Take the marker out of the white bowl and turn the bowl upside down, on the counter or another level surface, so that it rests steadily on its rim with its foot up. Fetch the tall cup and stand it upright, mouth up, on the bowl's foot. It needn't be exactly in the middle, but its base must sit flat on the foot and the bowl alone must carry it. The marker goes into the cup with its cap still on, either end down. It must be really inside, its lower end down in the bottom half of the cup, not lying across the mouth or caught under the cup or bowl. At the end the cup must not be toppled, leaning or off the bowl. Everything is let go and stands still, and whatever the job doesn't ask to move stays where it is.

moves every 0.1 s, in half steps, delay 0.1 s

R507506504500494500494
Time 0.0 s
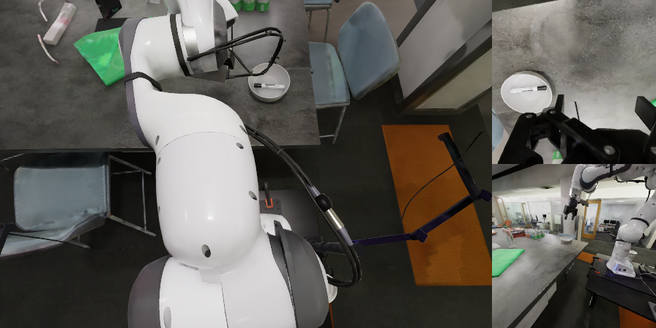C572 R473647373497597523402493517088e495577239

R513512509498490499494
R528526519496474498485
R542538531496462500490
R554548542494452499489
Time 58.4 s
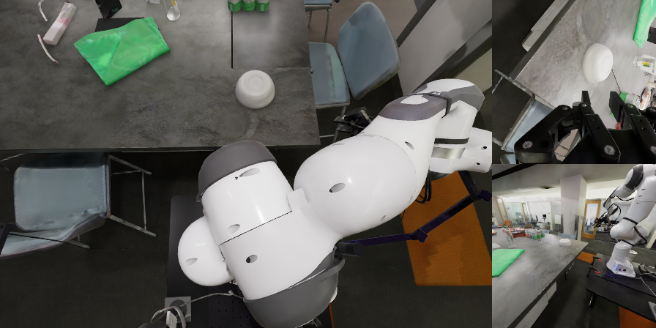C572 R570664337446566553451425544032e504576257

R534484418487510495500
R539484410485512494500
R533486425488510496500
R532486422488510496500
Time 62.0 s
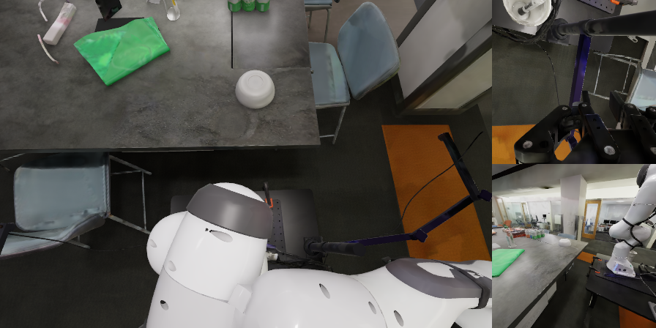C572 R591672237488590542477457587032e489576243

R472538429485510494500
R464548422483510493500
R469538434487508495500
R466538437487510495500
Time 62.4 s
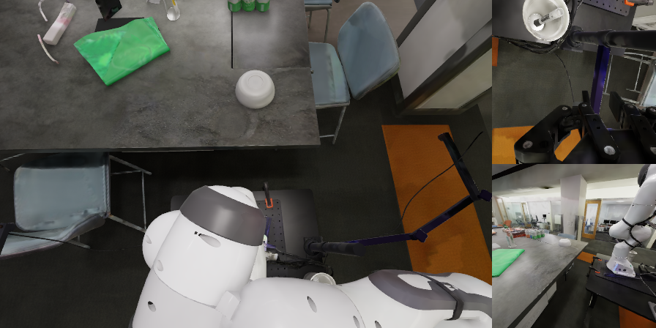C572 R586679228491592538482461590032e485577243

R464542436487510495500
R456548429484510496500
R464538440487508495500
R461540441487508495500
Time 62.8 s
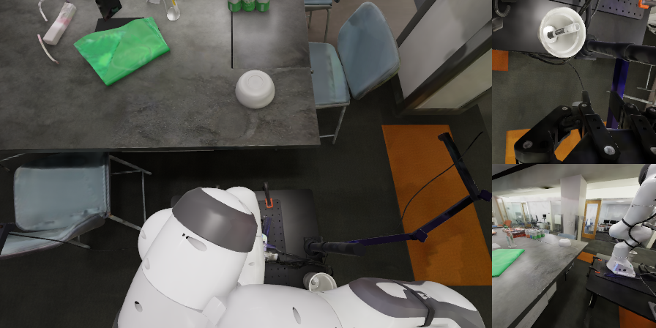C572 R579687221494594535487465593032e482577243

R459542440487510495500
R453550434484510496500
R462538444486508497500
R463536446488508496500
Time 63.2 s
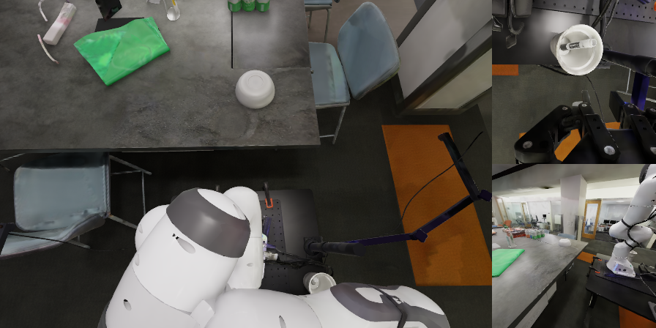C572 R573694215496595531491469595032e479578243

R468530449488508496500
R468530449488508496500
R472526451488506496500
R478520457490504497500
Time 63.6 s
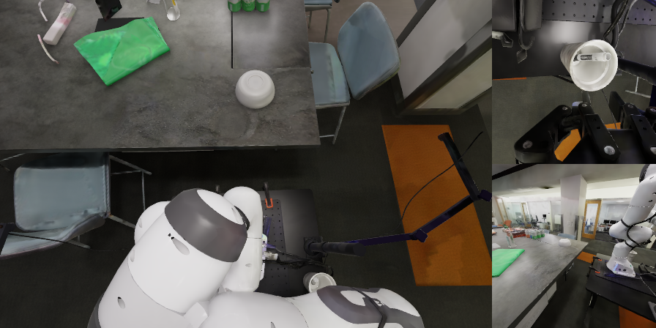C572 R567700211498596528496472596032e477578244

R482514461490502497500
R487508464490502497500
R490506463490502497500
R490506463492502498500
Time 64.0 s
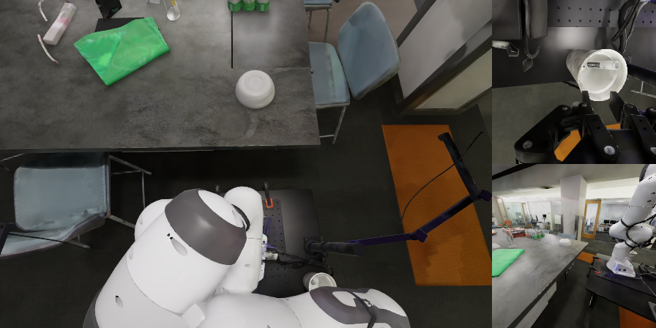C572 R564704209499596527498473596032e476578244

R490504463492502498500
R488506462492502498500
R492504464492500498500
R495500468492500498500
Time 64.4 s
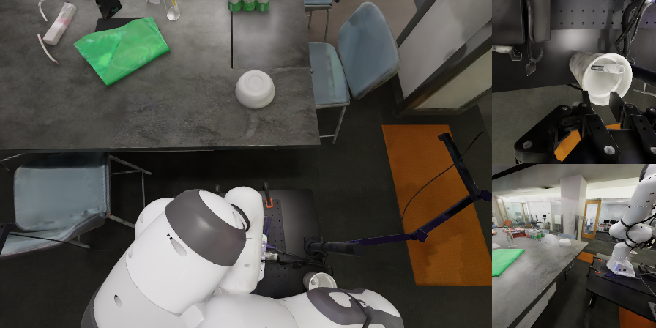C572 R562705207499597526499474597032e476578244

R498498470492498498500
R500494470492498498500
R500494470494498499500
R502494471494498499500
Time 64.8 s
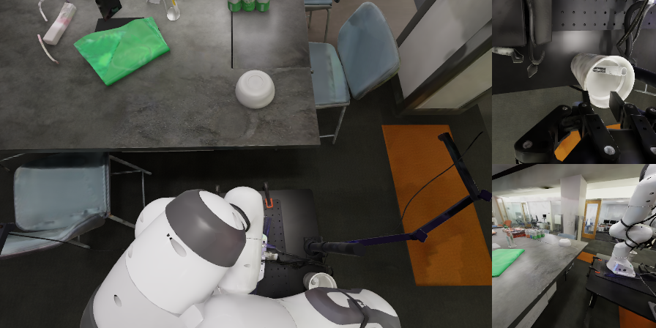C572 R562706207499597525499475597032e476578244

R501492476
R503492481
R502492488
R501496494
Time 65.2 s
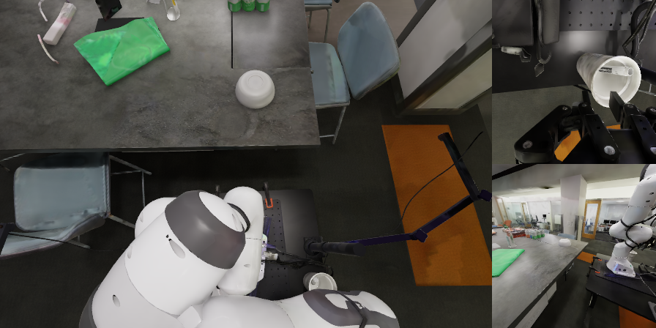C572 R562705204500597523499477597032e475579244

hold
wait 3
R499514506
R498528508
R499556515
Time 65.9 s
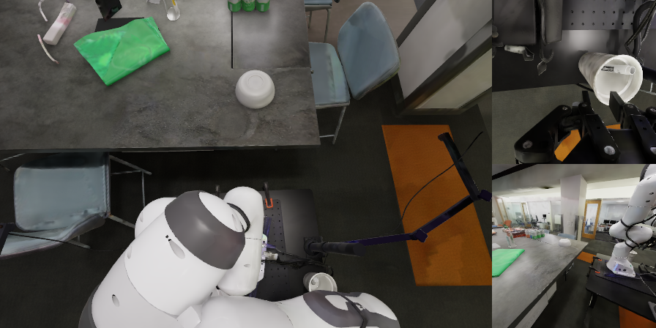C572 R562705203500597523498477597032e476578244

R500574521
R502580522
R505574521
R507564517
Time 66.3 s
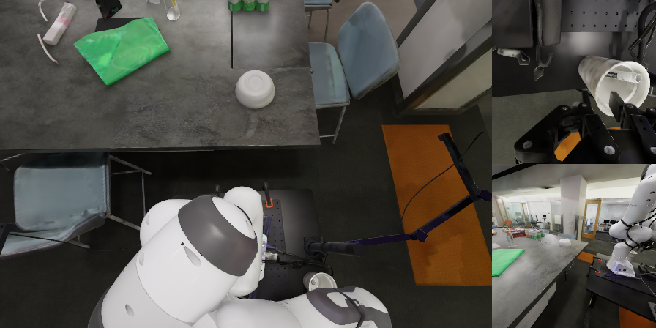C572 R561713205500597523498477597032e480578242

R509554514
R508542511
R507536508
R505532507
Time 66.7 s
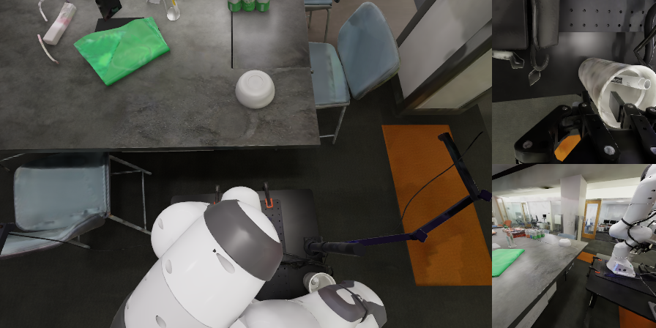C572 R561719207499597523497477597032e486577241

R504532509
R504532509
R504528509
R505526507
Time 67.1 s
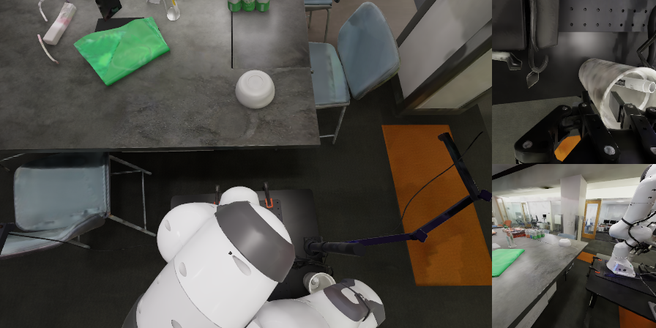C572 R561722207499597523497477597032e490577240

R505526507
R505522507
R504518505
R504516505
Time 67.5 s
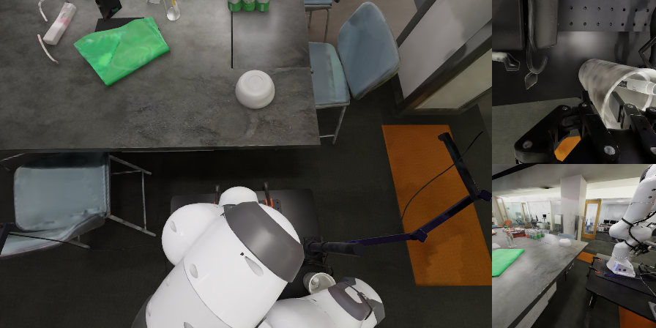C572 R561724208499597523497477597032e492577240

R504512505
R504512505498504499468
R504512505498504499468
R504510505500502500470
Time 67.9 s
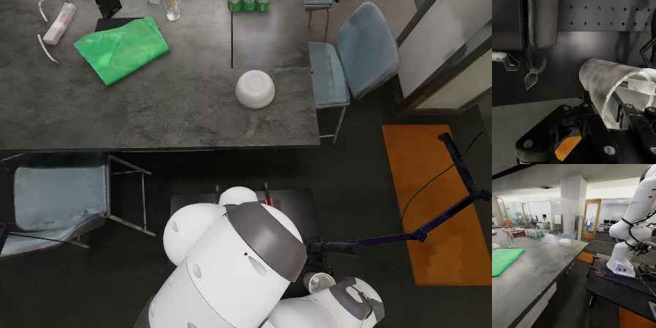C572 R561724208499597523498477597025e493577240

R503508504500502500480
R502504501500500500489
R500502500500500500490
R500502500500500500490
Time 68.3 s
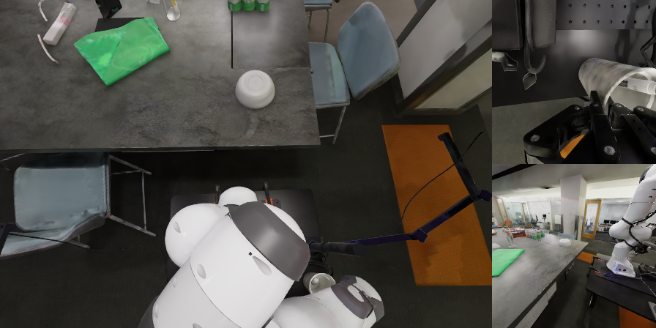C572 R562725208500597523498477597010e493577240

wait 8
R499486497
R498470495
R507432490
R516392486
R542358493500500500490
R563336501499500497490
R576332511499498497490
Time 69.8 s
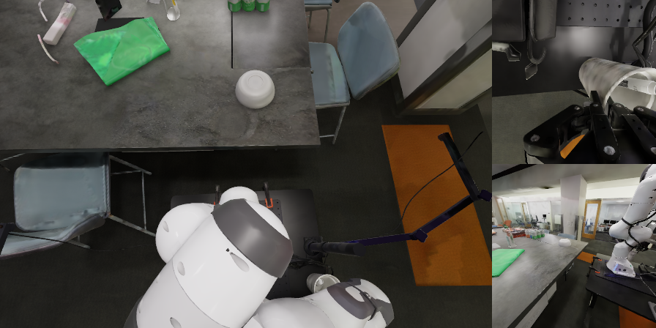C572 R565716208498597523496477597010e488577241

R579336517
R579340522497498501490
R582344525496498503490
R583346531498498504490
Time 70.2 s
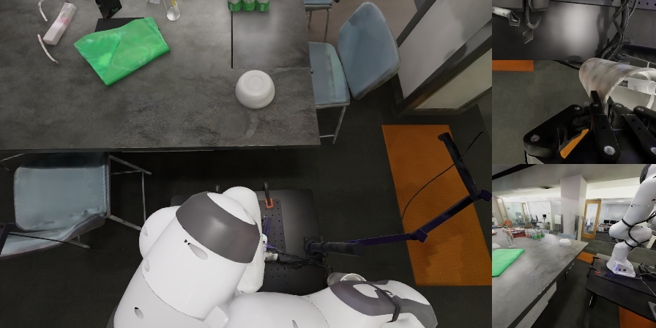C572 R578696211500597523492477597010e482577242

R583346535498498504490
R581346539500498504490
R581346539500498504490
R577350543499498506490
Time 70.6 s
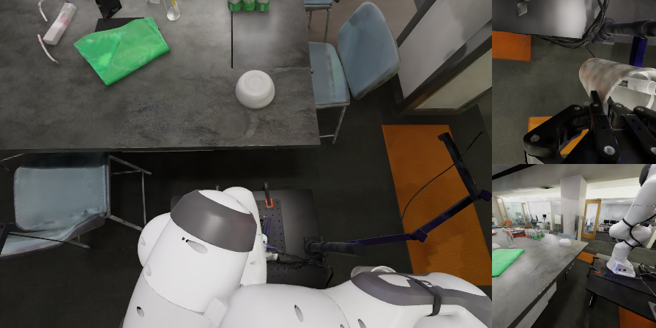C572 R592678218500597523487477597010e483577242

R575352547497498505490
R570356555496498507490
R566358564496498507490
R555364576496498507490
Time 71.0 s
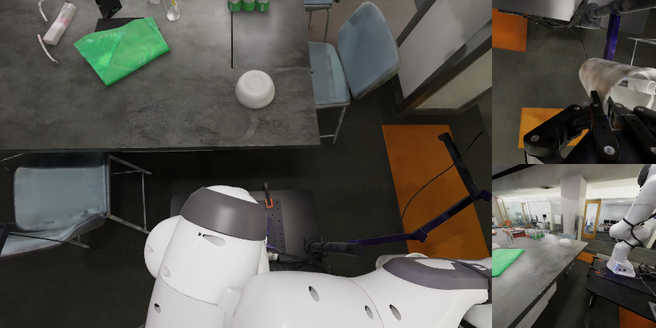C572 R604659227499597523482477596010e489576243

R545368585496498507490
R528386585496498507490
R514402580494500506490
R504414574494502506490
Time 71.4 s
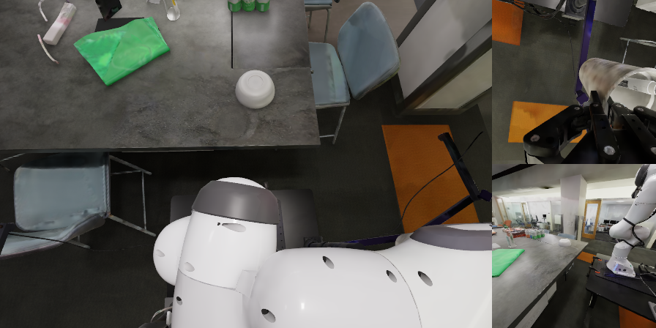C572 R611645242497597523477477595010e494576245

R495434547497504505490
R488440548497504505490
R483444554497504505490
R480442568495504504490
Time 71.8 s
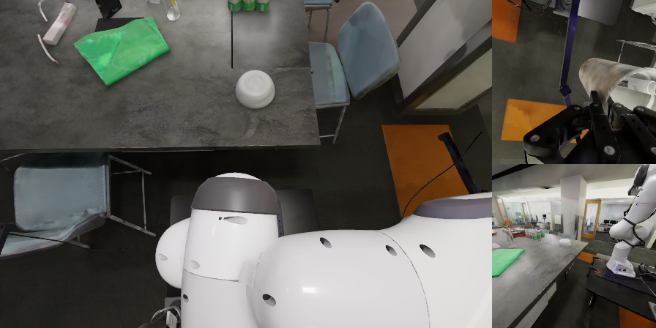C572 R612639253496597522474477594010e495576246

R480446555496506503490
R474448558496504503490
R465448561
R459446569498504504490
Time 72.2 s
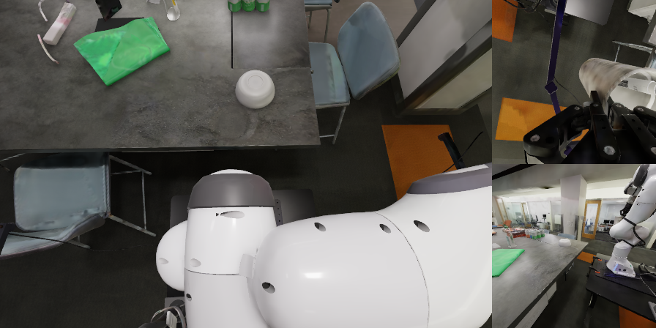C572 R612636264495598522472478593010e495576247

R462450555499506502490
R458452557497504501490
R456456558
R450458569497504501490
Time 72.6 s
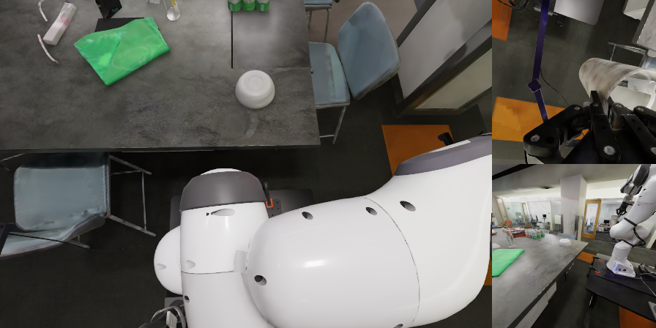C572 R610633275494597521470478593010e494576247

R454462553
R449468554497504501490
R444472554
R439474565499504502490
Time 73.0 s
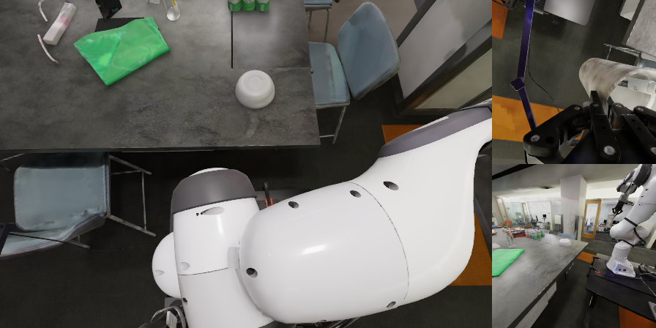C572 R606632286494598521467478592010e493576248

R447474549
R446476551497504501490
R447480553
R442482562498504499490
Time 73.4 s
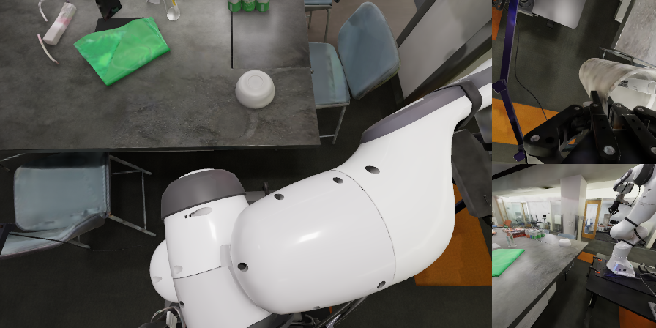C572 R600632298491597521465478591010e491576248

R452480547498506499490
R451484549497506496490
R450486551498506495490
R444488559498506495490
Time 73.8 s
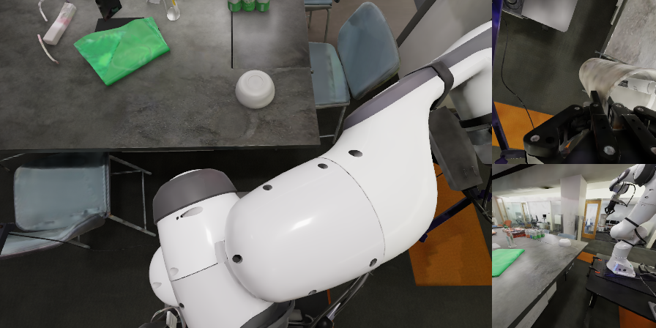C572 R594632308490597520463478590010e491576248

R452486544500506496490
R449488545499506497490
R449492545499506497490
R444496554498506495490
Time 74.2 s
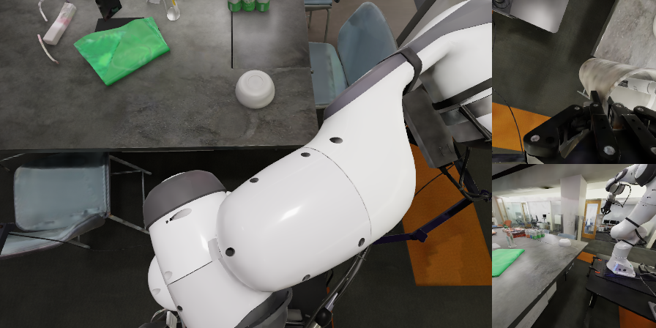C572 R588634318490597520460478589010e489576248

R455492542498508495490
R452494544498506495490
R449494545500506496490
R442498553500506496490
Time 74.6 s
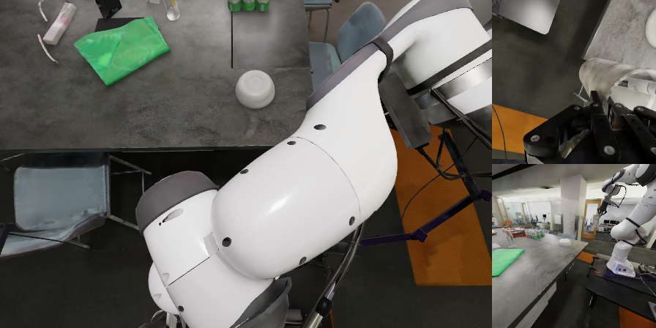C572 R581637329489598519458478588010e488576248

R453494538500508496490
R450496539497506496490
R449498541498506495490
R444502550500506496490
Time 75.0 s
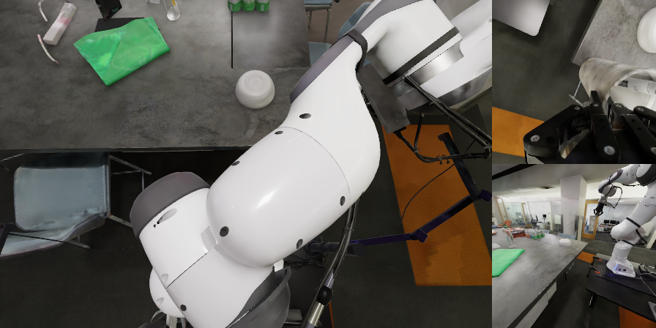C572 R575639337489598519456478587010e488576249

R455498537500506496490
R453500538499506497490
R452502543497506496490
R448506552498506495490
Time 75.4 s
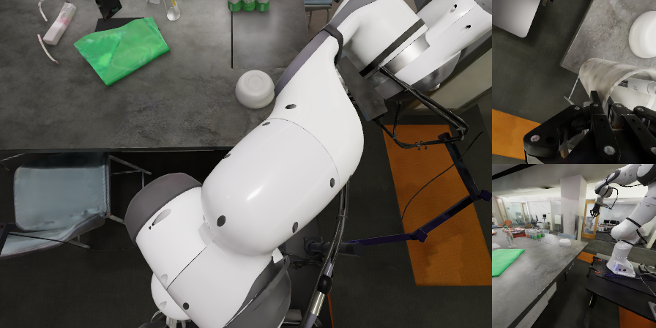C572 R567643345488598519454478586010e488576249

R458502541498506495490
R459506544499506497490
R458508546499506497490
R453512554499506497490
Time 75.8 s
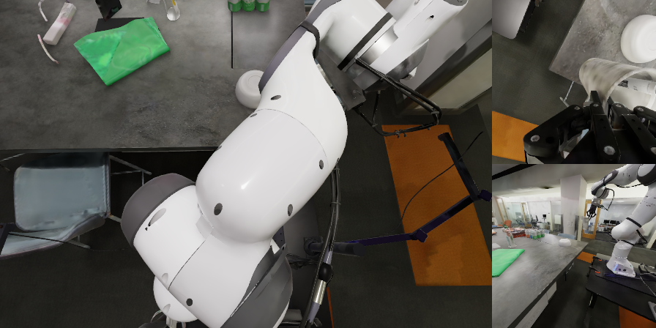C572 R559646353489598519453478585010e487576250

R464506542499506497490
R460508545497506496490
R459508548499504497490
R450512555
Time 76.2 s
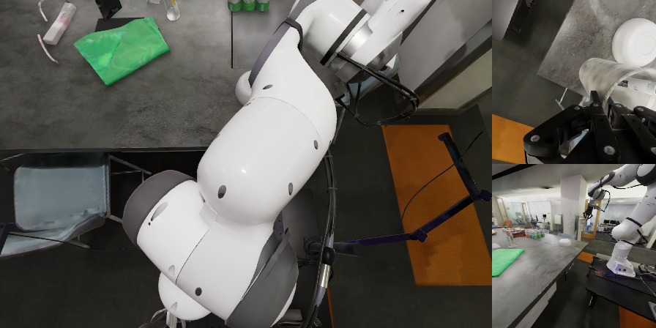C572 R552650361488598518451478584010e489576252

R461506543499506497490
R460508545499506497490
R460510546499504497490
R452514556
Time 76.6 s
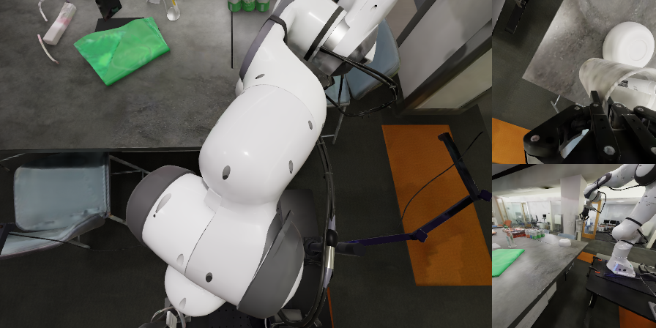C572 R545655369488598518449478583010e490575255

R463508544499504497491
R460508546
R459508551499504497490
R453510559
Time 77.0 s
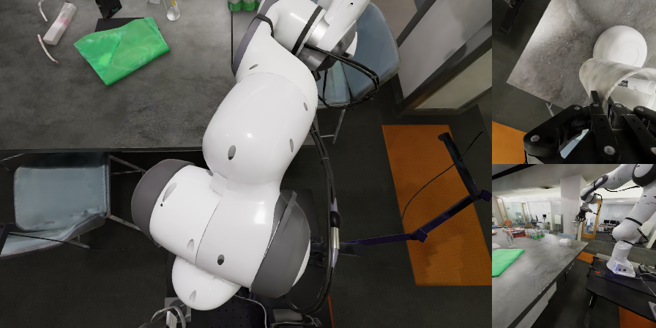C572 R537660377488598518448479582010e492575259

R463504548
R463504553499504497490
R464504556
R459508564498502495490
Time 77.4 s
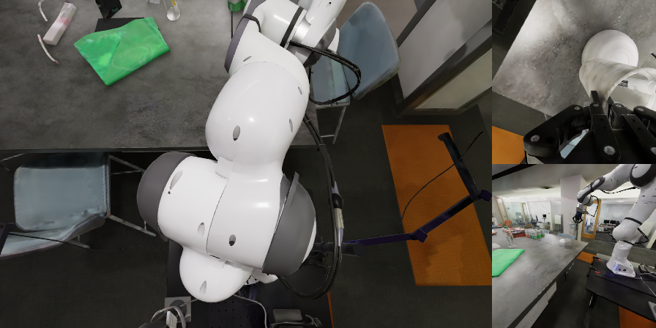C572 R529665384487598518446478582010e494576263

R469502554498504495490
R473502551498502495490
R480498546498504495490
R484496543498504495490
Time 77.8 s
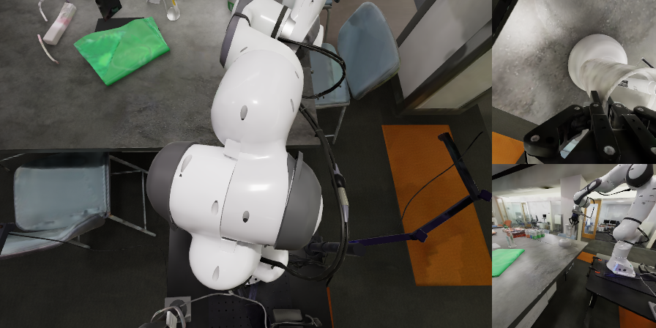C572 R521669391486597517445478581010e496576268

R486492540498504492490
R489490537498504492490
R495486531499504493490
R499484527499504493490
